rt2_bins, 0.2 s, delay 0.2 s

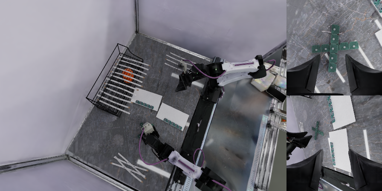R 241 -139 179, 68 43 -60, -16 -71 -69, 55. L 308 207 72, 64 -38 -66, -52 -85 -1, 55. Camera 305 291 1142, 12 -28 -95, -91 -42 1

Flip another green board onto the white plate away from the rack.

0 128 128 128 128 128 128 80 126 131 125 128 128 126 80
